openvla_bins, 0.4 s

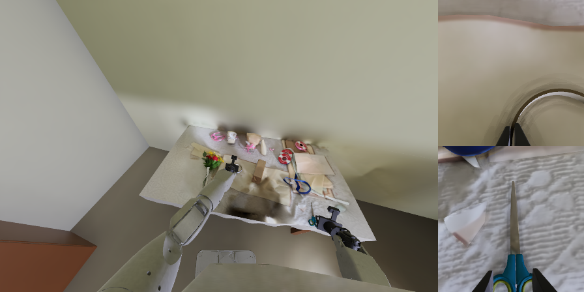R 602 432 731, 22 6 97, 94 25 -23, 29. L 117 173 1035, 22 -3 97, 95 23 -21, 4. Base. Camera 909, 0 -66 -75

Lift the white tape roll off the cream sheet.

123 126 129 130 123 122 85 130 119 121 129 131 129 0 128 128 128
